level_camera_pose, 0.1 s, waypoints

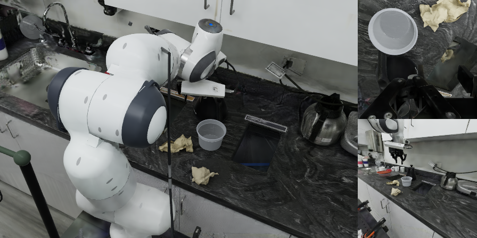R 56 755 914, -10 97 24, -99 -11 2, 53. Camera 986, 0 68 73, 100 0 0
R514689478490597524401489502053

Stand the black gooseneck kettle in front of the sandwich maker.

R523693486490595531401492492053
